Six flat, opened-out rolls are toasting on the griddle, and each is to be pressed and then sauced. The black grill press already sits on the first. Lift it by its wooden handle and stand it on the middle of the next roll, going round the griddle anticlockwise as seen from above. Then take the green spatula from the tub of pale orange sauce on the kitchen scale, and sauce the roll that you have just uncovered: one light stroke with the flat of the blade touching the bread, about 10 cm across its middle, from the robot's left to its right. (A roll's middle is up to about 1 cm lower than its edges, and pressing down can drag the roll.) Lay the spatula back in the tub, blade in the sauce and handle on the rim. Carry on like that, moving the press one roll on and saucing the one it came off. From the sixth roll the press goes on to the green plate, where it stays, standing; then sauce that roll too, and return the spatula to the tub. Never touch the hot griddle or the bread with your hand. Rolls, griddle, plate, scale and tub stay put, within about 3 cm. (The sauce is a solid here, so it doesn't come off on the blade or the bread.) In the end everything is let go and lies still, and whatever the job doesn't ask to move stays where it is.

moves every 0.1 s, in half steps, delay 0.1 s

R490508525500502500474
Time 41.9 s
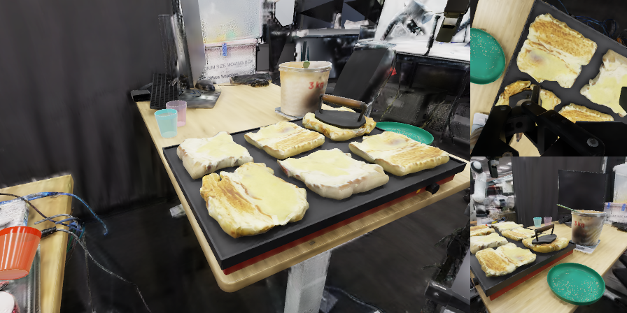C529 R594518388495600506438502421089e653430282

R481516552500502500474
R460530603496508497476
R442542648494514497487
R428554682491518494500
R421564702489522494500
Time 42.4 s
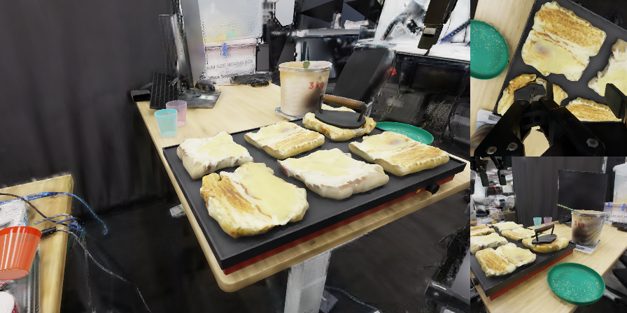C529 R589522401496600505435501424062e644428294

R420566703489522492500
R423564700491520492500
R435550667495516493500
R446538637497510495500
R464520589498506498500
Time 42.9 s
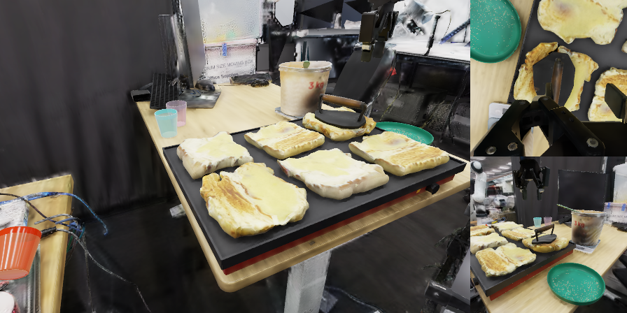C529 R578532428500600501428500431063e622427321

R479504553
R489492529
R495486515
R496488510
R497492506
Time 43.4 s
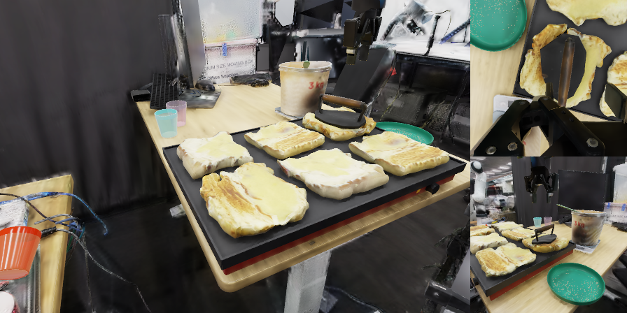C529 R575534436501600501426501432063e615430329

R499500504
R500504502
R500506502
hold
hold
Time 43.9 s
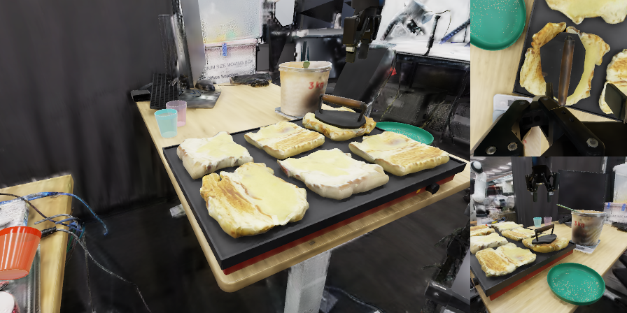C529 R575533437501600500426500433063e615430330

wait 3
R493518505502502498500
R486540512505504497500
R476578520507510493500
R469610529512514490500
R473632528512516488500
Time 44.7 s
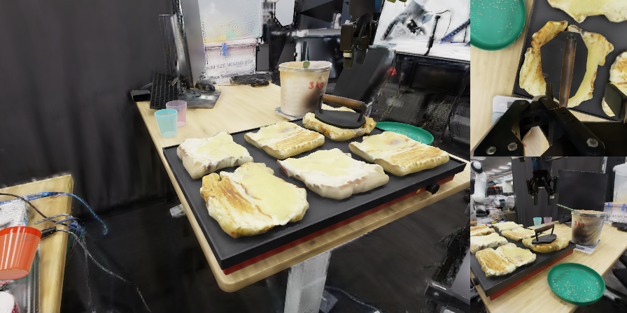C529 R574538438502600500425502434063e612432332

R481640525514514488500
R493622519512510490500
R500598512509506493500
R503572509509504495500
R503556507508504499500
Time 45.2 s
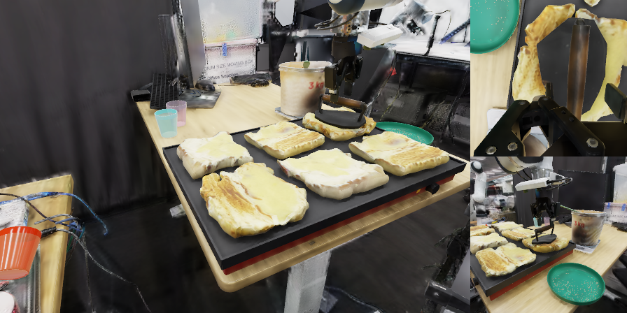C529 R571563442508600503422509438063e603439341

R500532502506504501460
R498516500506504501460
R496504497506504503460
R496498499506504503460
R496498497506504503461
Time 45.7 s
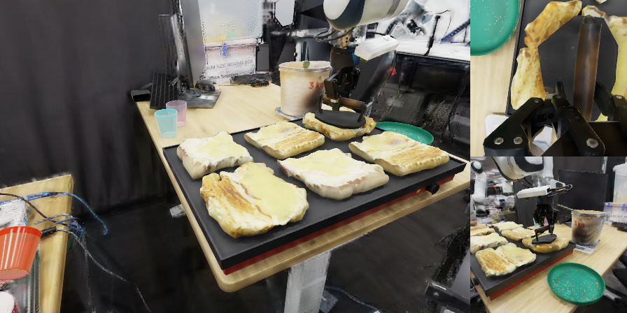C529 R572567443509599504422510438030e601441343

R496496497506504503471
R496496497506502503479
R496496497506502503479
R494474497506502503479
R492452497506502503490
R457430478506504503490
R422412460503506505490
R385404440501508506490
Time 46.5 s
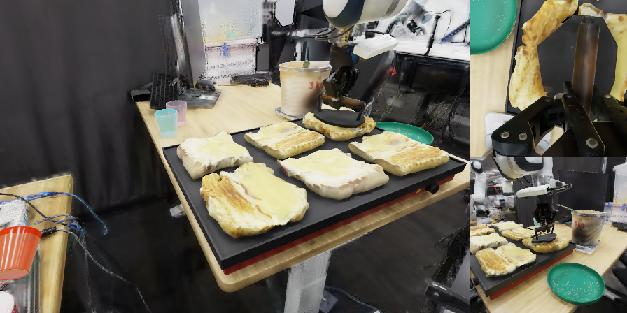C529 R568564441508600504421509440022e601440342

R363404426499510506490
R355416422499510506490
R355428424497512506490
R362450430497512506490
R367464435497512506490
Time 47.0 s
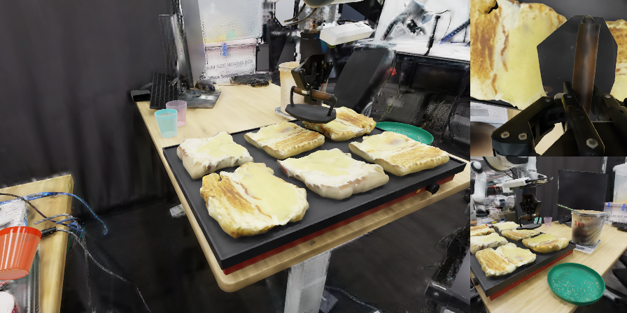C529 R541556427504600501418504443022e598439336

R402488455497510506490
R431508474499508504490
R464518496500506502490
R482522509
R485520516504504503490
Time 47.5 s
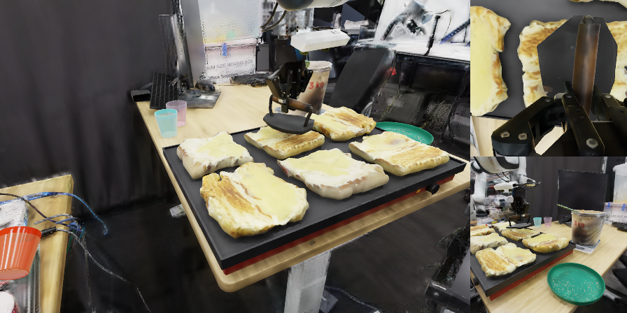C529 R530561418504600498416502446022e594441335

R483516517505504505490
R483512515505504505490
R481510515505502505490
R488498508505502505490
R494492501505502505490
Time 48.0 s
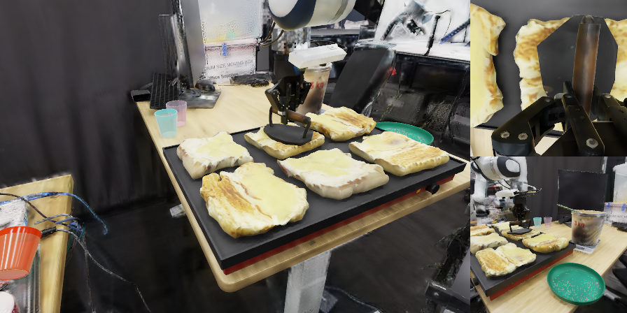C529 R530567419504600498416503446022e591443337

R494492501505502505490
R494492501505502505490
R494492499505502505490
R494492499505502505490
R494492499503502505490
R494492499
R494492497
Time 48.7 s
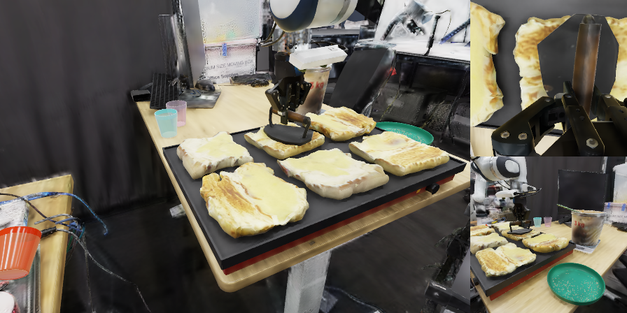C529 R530568419503600500415503447022e591443337

R494492497
R496492497
R498492498
R500494498
R500494498
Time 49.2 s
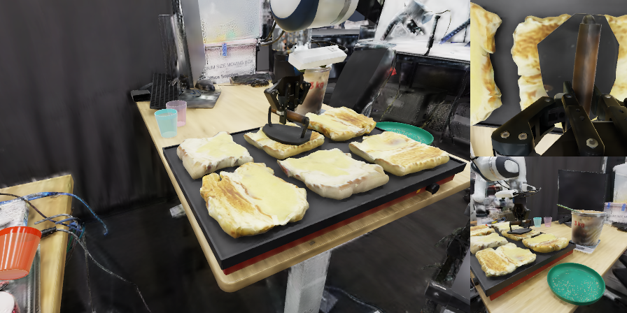C529 R529567419502600500415502447022e592443337

R502500498
R502508498
R502508498
R502508498
R502508498
R502508498
R502508498
R502506500
R502506500
R502506500
R502504500500498500540
R502502500500498500540
R502500500500498498540
R502500500500498498531
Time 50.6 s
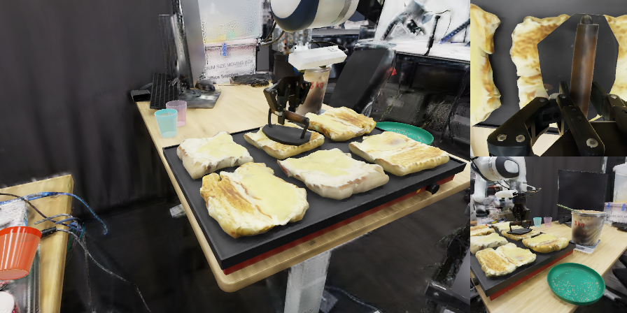C529 R529567419502600500415502448041e592442337

R502480500500498498522
R504458499500498498512
R513418517500502498500
R525388531502506498500
R546376565506516499500
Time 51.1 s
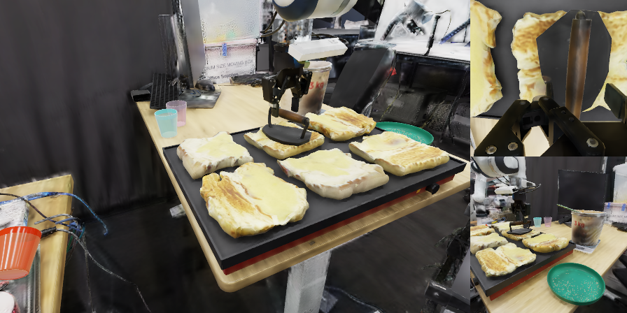C529 R528561420499600502415500448062e594440336

R563380592510526500500
R578398615513532498500
R584416626513534496500
R583432634513536496500
R580442639515536496500
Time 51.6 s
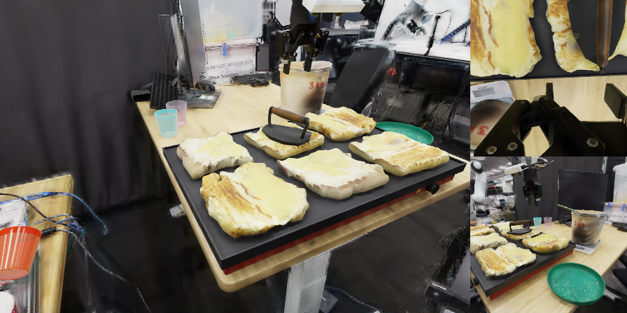C529 R539537441494599511406498465062e601437335

R579456645515536494500
R578468651513536494500
R570492650513534494500
R562512645511532496500
R540538610507524495500
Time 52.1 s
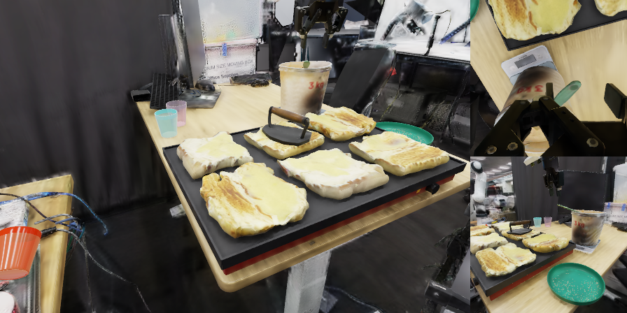C529 R555527466495597522401498486062e603440341

R520554583505516497500
R503548553503508496500
R494534535503504496500
R492518525
R493508519
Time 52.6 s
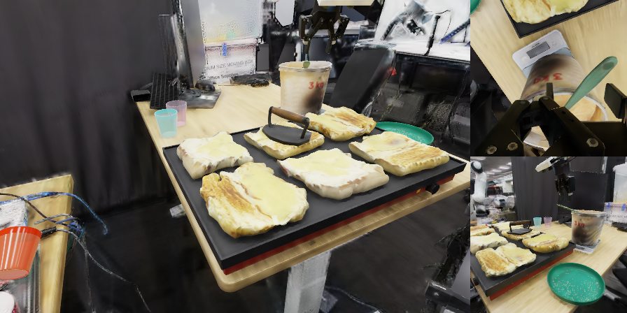C529 R558533474496597523400498491062e600444348

R495508517
R495510515
R498512514
R500510512
R501506508
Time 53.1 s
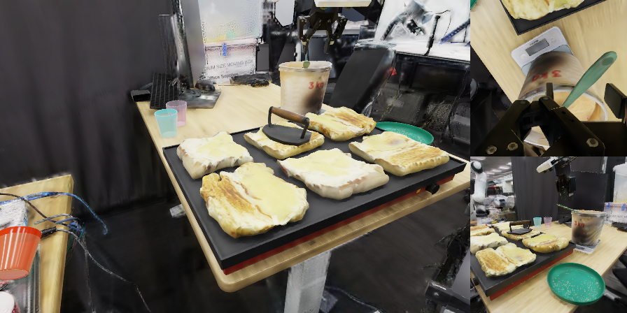C529 R557534475497597524400499492062e599446349

hold
hold
R501496496
R501496494
R501498494
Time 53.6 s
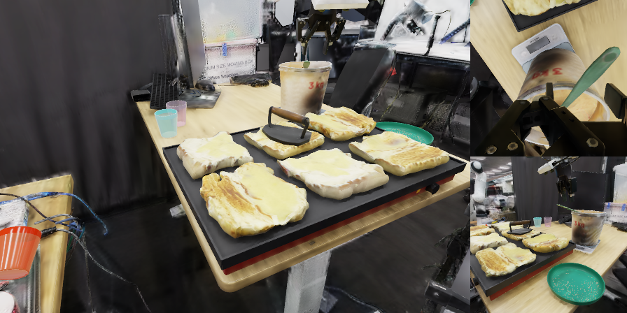C529 R557534477498597525400500492062e598447349

R501500492
R503500492
R503500492
R503500494
R503500492
R501500492
R501498494
R501498494
R501498496
R501498496
R501498496
R487502492500518500500
R473508489500538500500
R462512487500550498500
R457516491501556496500
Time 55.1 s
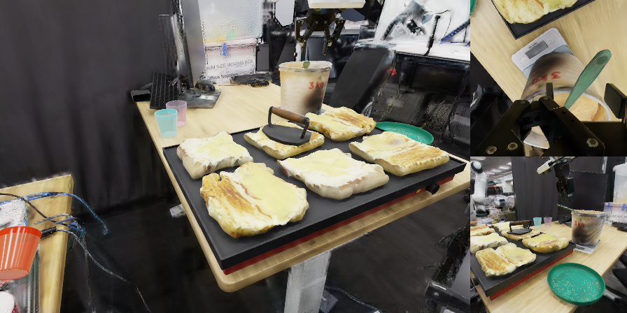C529 R554534473499597523400497507062e597447348

R473516503501540494500
R487514518503524492500
R502510527505512493500
R509506530505506493500
R507504528505502493500
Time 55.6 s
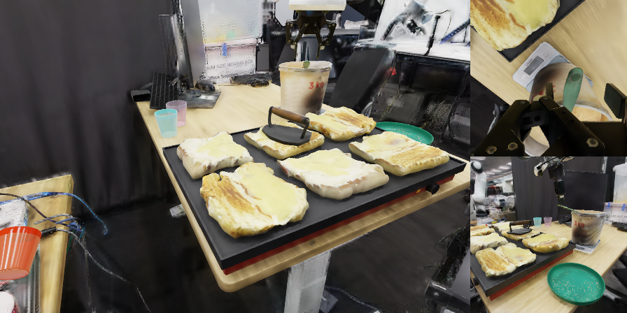C529 R550536470502598521403497524062e594448347

R504504525503500492500
R499506520503500492500
R497506516
R498504510
R501500504
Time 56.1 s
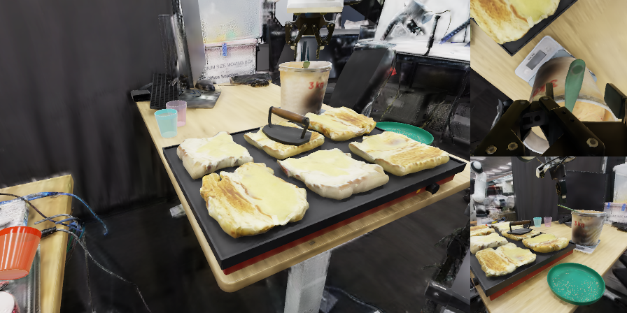C529 R550537474506597523403500524062e592450349

R502496500
R502496498
R503496496
R501498496
R501500496
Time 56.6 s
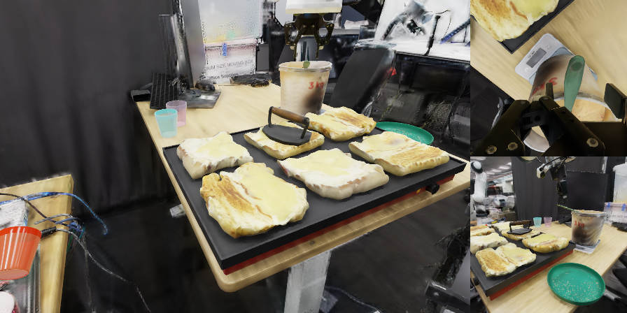C529 R551536474507597523403501525062e592451350

R501500496
R501500496
R501500496
R501500496
R501500496
R501500496
R499500496
R499500496
R499500496
R499500496
R502520498498496502500
R506542503495494503500
R509556508495494503493
R506564515498496502493
R499550520502496502489
R490534521503496505494
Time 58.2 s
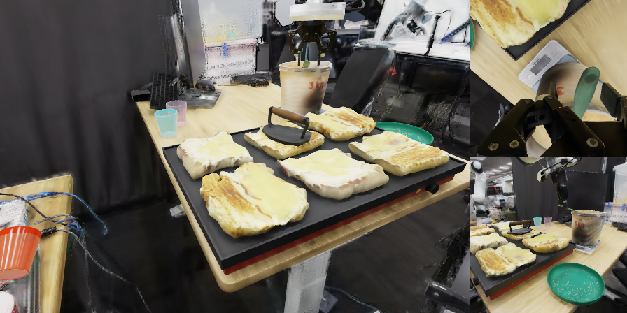C529 R553543473507598520403503523054e593452351

R486520520505496505489
R487512518505498505494
R489510518503498505489
R489510516503498505494
R491510515503498505485
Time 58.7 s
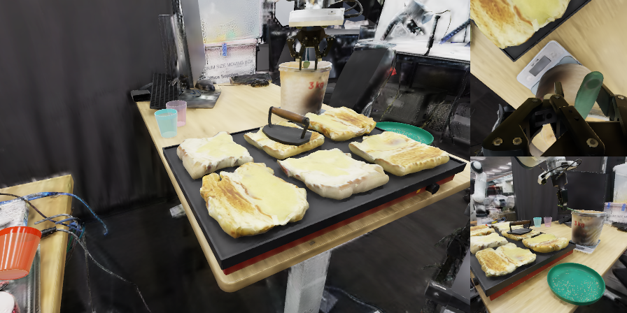C529 R552545474506598520403502523038e592453352

R494508513504498503490
R496506510502500502484
R499502506500500500492
R499498504500500500494
R502496502
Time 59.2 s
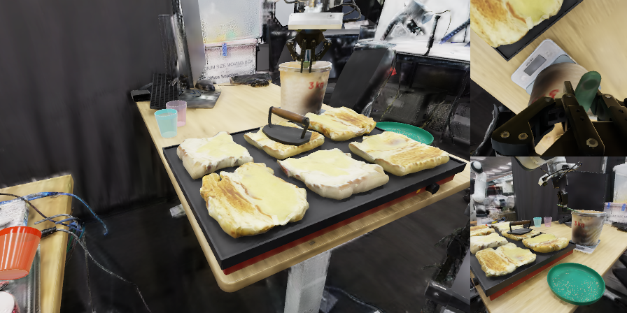C529 R552547475504598521402500522022e592454352

R502496502
hold
hold
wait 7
R500476498504500499500
R500452498509500497500
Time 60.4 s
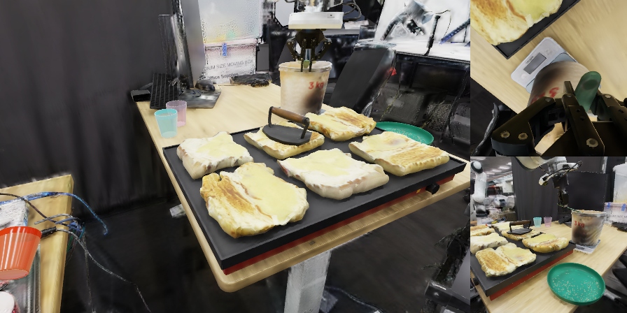C529 R552546476505597522402500522022e592453352

R500412498515500496500
R501380494519500495500
R511368457515498493500
R521370423512496492500
R536404372504488489500
